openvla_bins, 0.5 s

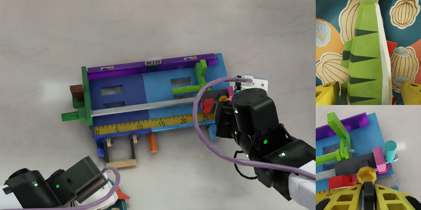R 148 6 824, -16 -38 91, 97 10 21, 11. L -169 225 795, 5 36 93, 51 79 -33, 65. Camera 859, 4 -41 -91

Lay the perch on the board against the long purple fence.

128 128 128 128 128 128 22 128 128 128 128 127 128 167
